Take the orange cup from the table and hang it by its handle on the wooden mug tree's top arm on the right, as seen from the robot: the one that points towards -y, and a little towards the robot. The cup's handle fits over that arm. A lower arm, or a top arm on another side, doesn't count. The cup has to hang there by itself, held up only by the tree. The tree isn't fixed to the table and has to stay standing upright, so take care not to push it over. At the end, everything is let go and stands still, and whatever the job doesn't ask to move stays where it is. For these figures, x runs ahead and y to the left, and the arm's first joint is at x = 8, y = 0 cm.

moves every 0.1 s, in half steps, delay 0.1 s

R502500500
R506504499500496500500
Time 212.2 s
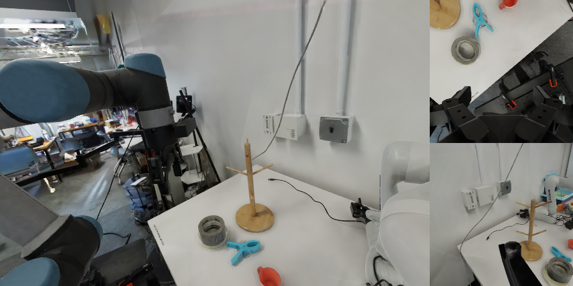C519 R464559348499600498490498400085

R512508501500490500500
R518512500500484500500
R524518500500480502500
R532524499500474502500
R536530499500470502500
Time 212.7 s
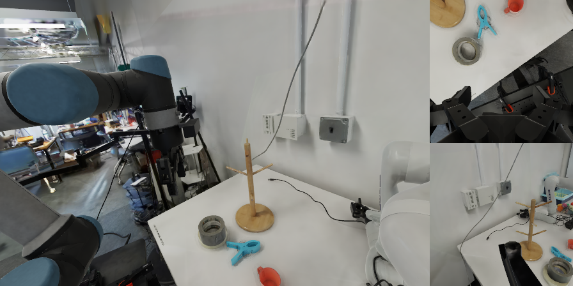C519 R469562349500600498503498400085

R540532499500466502500
R544536496500462502500
R548542496500458502500
R550546496500456502500
R550550496500454502500
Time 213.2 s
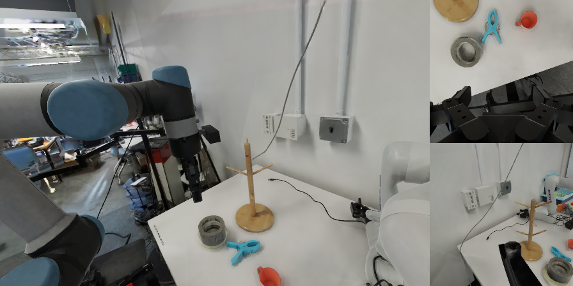C519 R480569348500600498533499406085

R552552496500450502500
R554556493500448502500
R553560491500446502500
R551564490500446502500
R549566490500444504500
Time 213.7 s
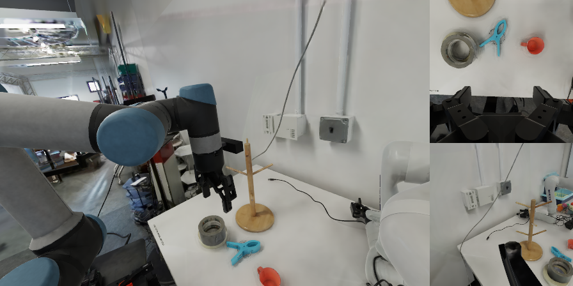C519 R493580347501600499569498427085

R549568488500444504500
R547570486500444504500
R547570486502444502500
R543570486500444502500
R539570485500444502500
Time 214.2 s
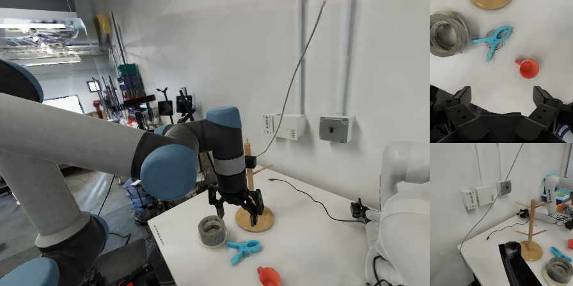C519 R505594345500600499593499465085

R535570485500446502500
R533572483502446502500
R529570484500448502500
R525568484500450502500
R521564484500454502500
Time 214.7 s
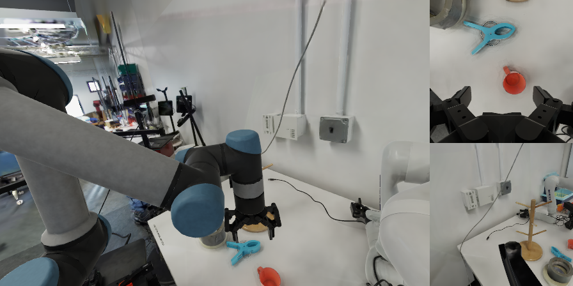C519 R513609342501600499600499506085

R519562484500456502500
R515558485500460502500
R511554487500464502500
R509548487500468502500
R505544490500472502500
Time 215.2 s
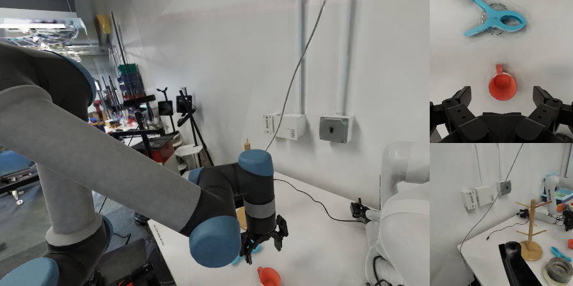C519 R518620339501600500593499537085

R503538490500476502500
R501532492500480502500
R499524492500486502500
R496518494500492502500
R494512497
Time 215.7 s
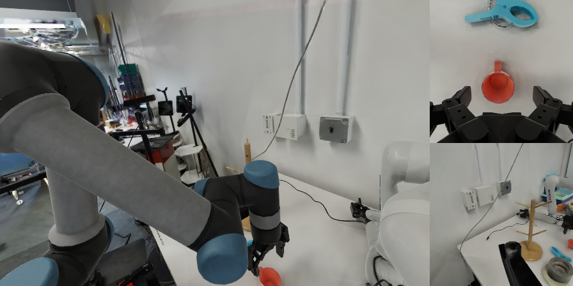C519 R520625337501600500587499550085

R494508499
R494506499
R494506499
R496504500
R496504500
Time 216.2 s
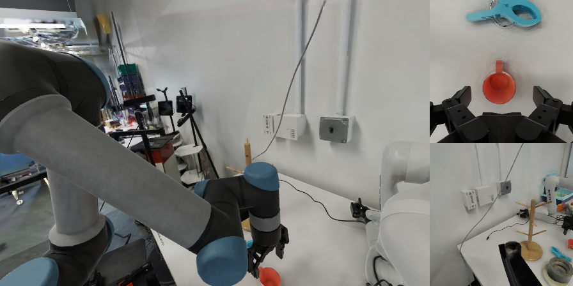C519 R519626337500600500586500550085

hold
hold
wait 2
R501506494500500500491
R503514490500500500491
R503518488500500500491
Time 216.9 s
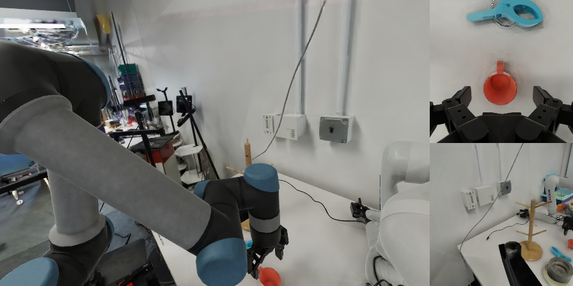C519 R519628336500600500586500550077

R501516490
R501512492
R501512494
R500514498
R500514498
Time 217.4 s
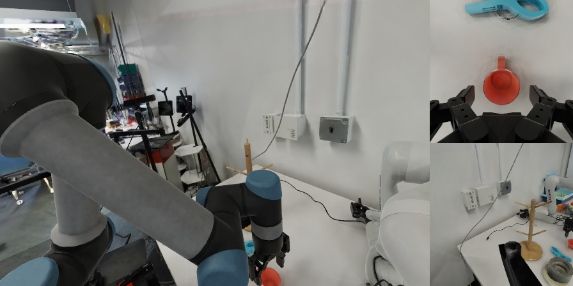C519 R519631335500600500586500550076

R500512498
R500510500
R500510500
R500508500
R500506500
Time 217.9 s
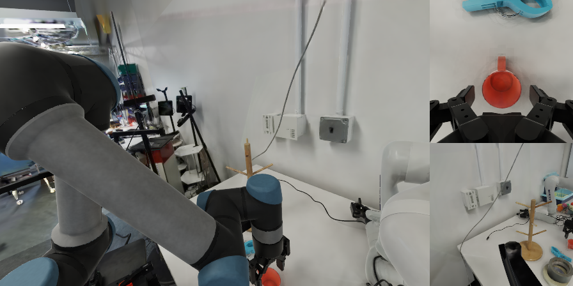C519 R520633334500600500586500550076

R498506500
R498508500
R498508500
R500506500
R500506500
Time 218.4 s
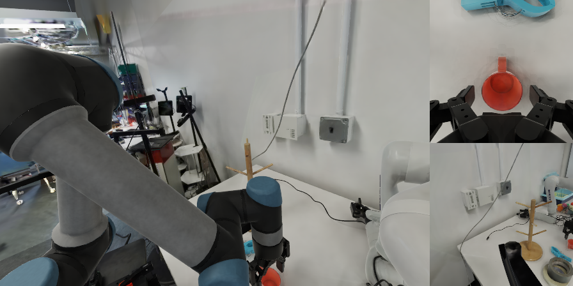C519 R519635334500600500586500550076

R500506500
R500506500
R500504500
R500504500
R500506500
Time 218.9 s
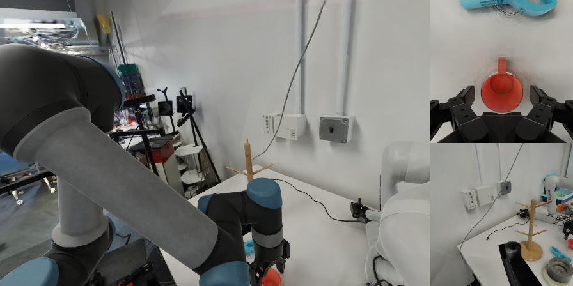C519 R519636334500600500586500550076

R500506500
R500506500
R500504500
R500504500500500500490
R498502500500500500490
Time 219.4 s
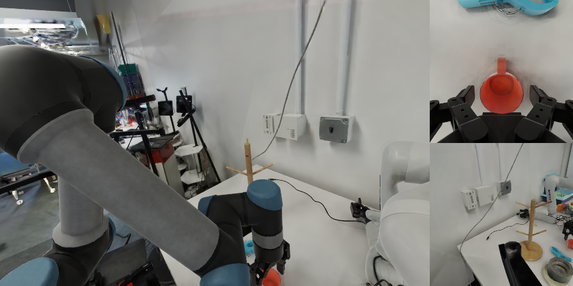C519 R520637334500600500586500550076

R498500500500500500490
hold
hold
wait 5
R502500500500500500460
R500500500500500500460
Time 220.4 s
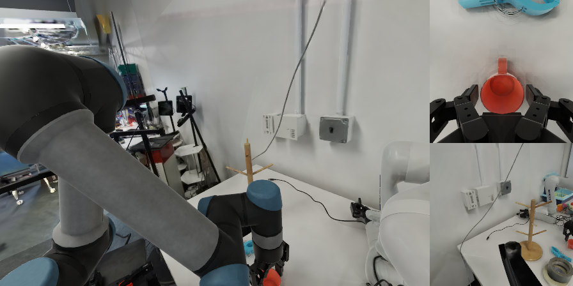C519 R519637334500600500586500550065

R500500500500500500460
R500500500500500500460
R502500500500500500460
R502500500500500500460
hold
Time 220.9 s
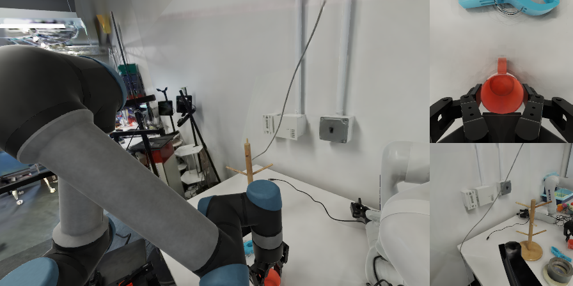C519 R519637334500600500586500550054

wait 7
R500484502
R498468502
R499448506497514492490
R497440508495528486490
R495440514494538480490
R493444515494538478490
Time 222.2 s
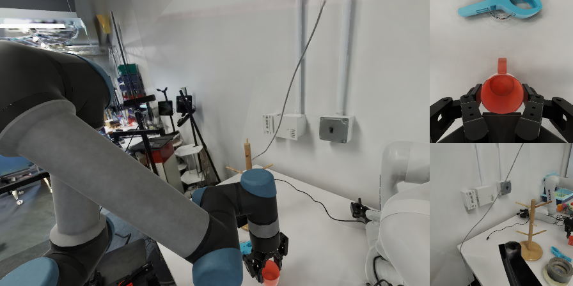C519 R519627336506600497593495538054

R492450519496538478490
R490450519496538478490
R488450521500538478490
R488450523500538476490
R486452525502538476490
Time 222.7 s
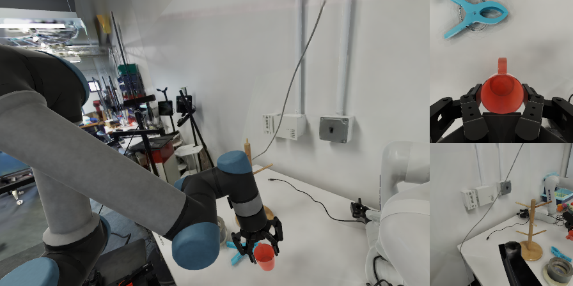C519 R518616340522597491597479508054

R486454525502538476490
R486454525504538476490
R486454527504538476490
R484454529506536475490
R484456529506536473490
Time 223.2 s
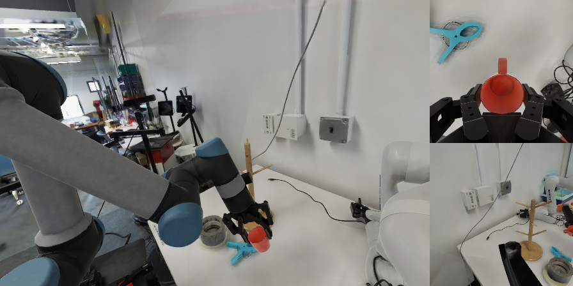C519 R516605346536592485590461479054

R484456529508534473490
R484458529508536473490
R484456529510534473490
R486458529512534473490
R487456531514532471490
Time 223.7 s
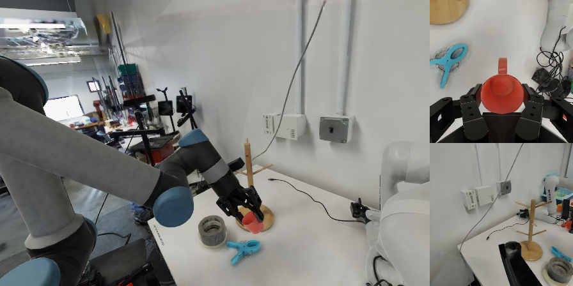C519 R513596352550584479570446453054

R487458531514532471490
R485458531514530471490
R487458531516530471490
R489456533518530470490
R489456533518530470490
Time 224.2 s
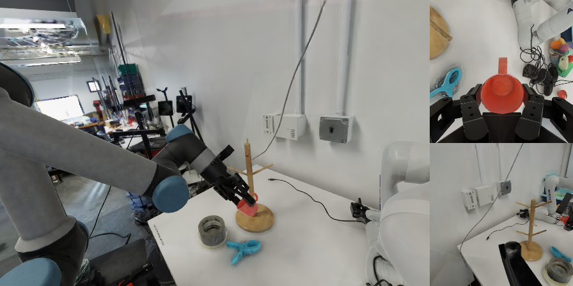C519 R511586359562574474542440432054

R491456533518528470490
R493456533517526468490
R495454533519524468490
R495456533521524468490
R497454532523524468490
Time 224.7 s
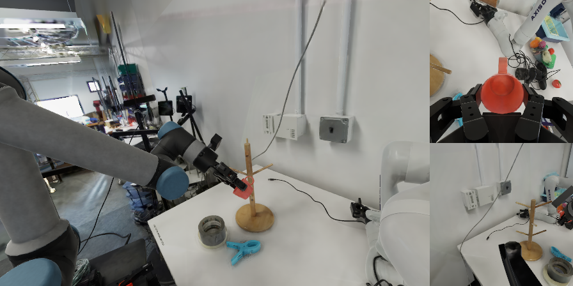C519 R510576366573562470512445417054

R499454532523524468490
R503454530521520468490
R504456528521520468490
R506458526518514474490
R508460523514512481490
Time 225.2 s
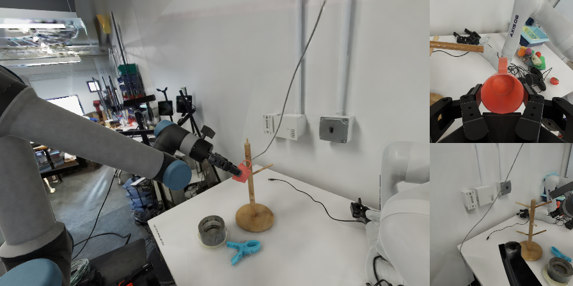C519 R510566372581548466486460409054

R505476514507504491490
R501490506
hold
hold
hold
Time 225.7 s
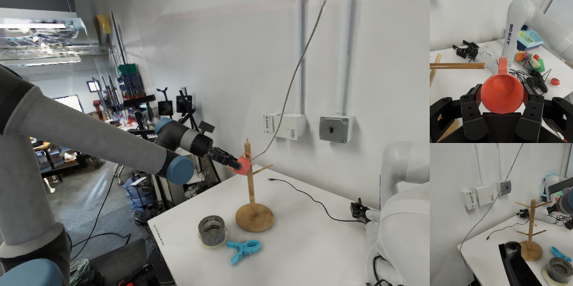C519 R511564374582546466483464408054

hold
R501502510
R504506520
R506508526
R504508526
R504506518
R503506516
R503508516
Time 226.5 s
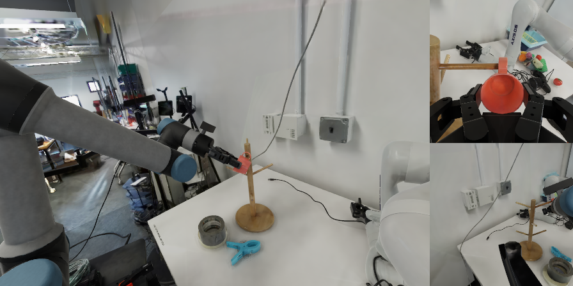C519 R512565379582546466483464408054

R504508518
R504508518
R505506516
R503506516
R503504514
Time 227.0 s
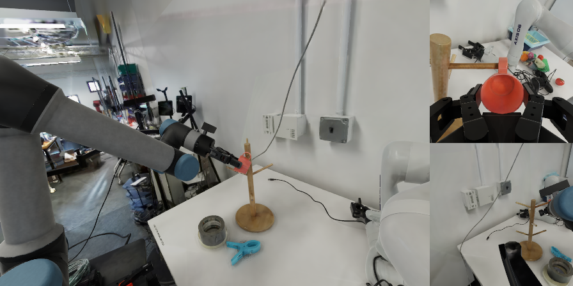C519 R513567382582546466483464408054

R503504514
R503504512
R503506512
R501506510
R503504510
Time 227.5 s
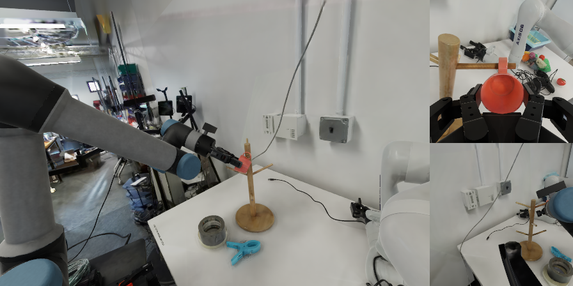C519 R513568384582546466483464408054

R501504510
R503502508
R501504508
R502502506
R503504508
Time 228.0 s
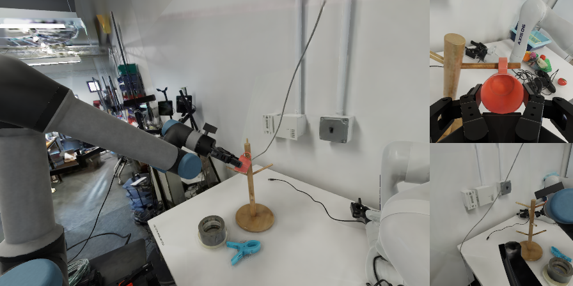C519 R513568386582546466483464408054

R502502506
R503504508
R501502506
R501504508
R501502508
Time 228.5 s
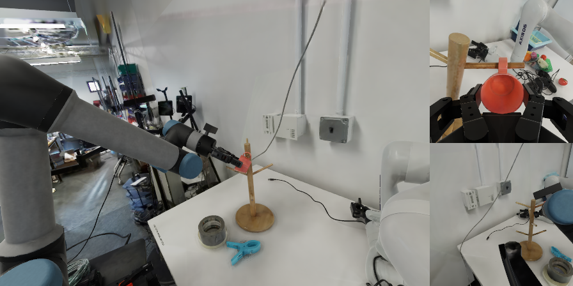C519 R513569387582546466483464408054

R503502508
R503502508
R502502506
R500502504
hold
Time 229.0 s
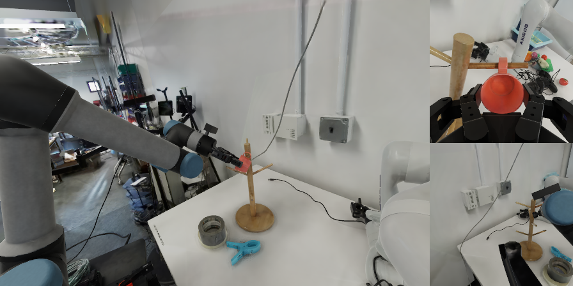C519 R514569388582546466483464408054

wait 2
R500500500500500500516
R500500500500500500516
R500500500500500500516
R500500500500500500513
hold
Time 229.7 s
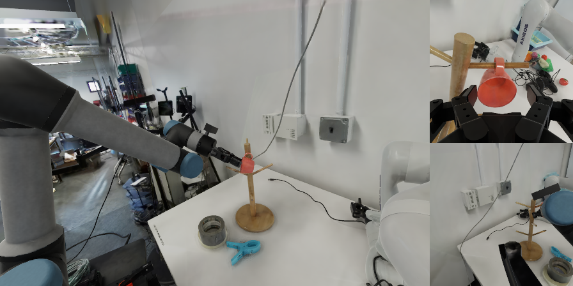C519 R514569388582546466483464408070

hold
hold
hold
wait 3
R494492504
R491486509
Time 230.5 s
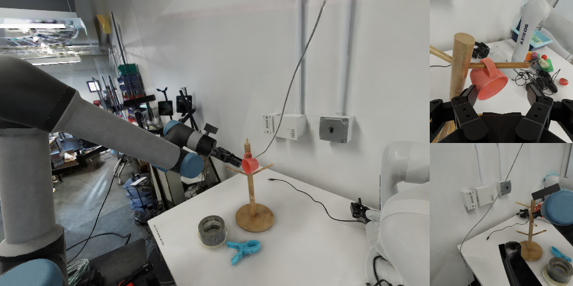C519 R513569388582546466483464408070

R481472516
R475462518
R468450523
R466446525
R468450523
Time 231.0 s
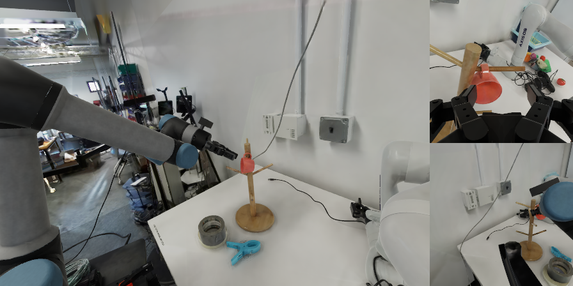C519 R508561392582547466483463409070

R472454520
R479466514
R485472511
R492484505
R496490502
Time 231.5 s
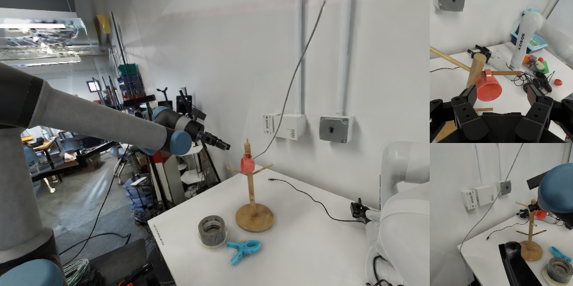C519 R503555396582546466483463409070

R498494500
R500494500
R500496500
hold
hold
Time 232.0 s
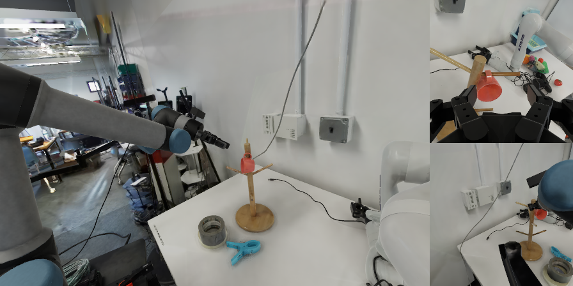C519 R503554396582546466483464408070

hold
hold
hold
hold
hold
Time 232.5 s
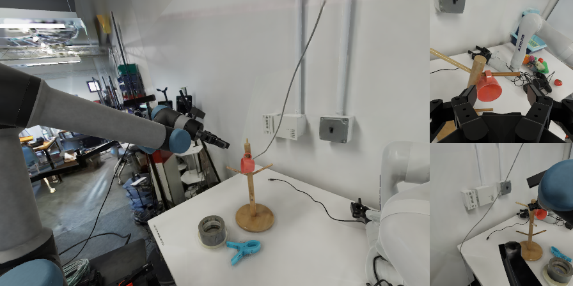C519 R503554396582546466483464408070

hold
hold
hold
hold
hold
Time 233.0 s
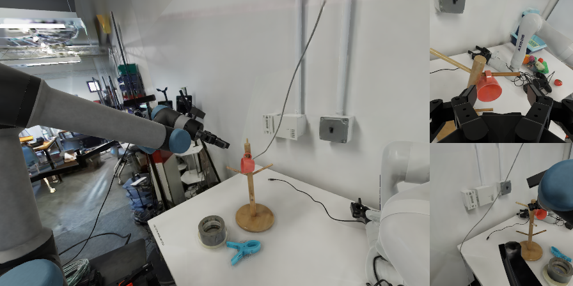C519 R503554396582546466483464408070

done
